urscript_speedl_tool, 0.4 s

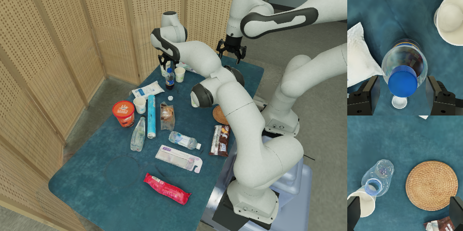R 291 685 934, 1 100 0, 85 -1 -52, 85. L -24 827 1056, -2 100 -2, 99 2 16, 45. Camera 997, 0 78 63, 100 0 0

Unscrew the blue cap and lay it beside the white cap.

speedl(in_tool([0.000, 0.000, 0.000, 0.00, 0.00, 0.00]), a=5) # right
rq_move(0) # right
speedl(in_tool([0.000, -0.002, 0.014, -0.01, 0.00, -0.01]), a=5) # left
rq_move(120) # left
